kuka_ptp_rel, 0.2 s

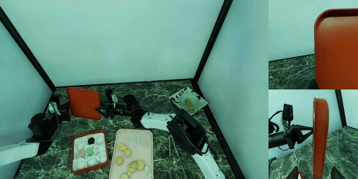R joints 49 131 89 41 -30 20, 384 117 209, 25 97 -1, 90 -24 -36, 49. L joints -13 88 30 53 1 0, 423 299 202, 97 -25 -8, -25 -97 1, 1. Camera -50 -66 813, 67 -1 -74, -5 -100 -3

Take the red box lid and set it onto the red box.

R: PTP_REL {A1 0.04, A2 0.19, A3 0.04, A4 -0.09, A5 0.06, A6 -0.12}
R: GRIP(45.3)
L: PTP_REL {A1 -0.02, A2 0.17, A3 0.01, A4 0.18, A5 -0.03, A6 -0.07}
L: GRIP(0.0)
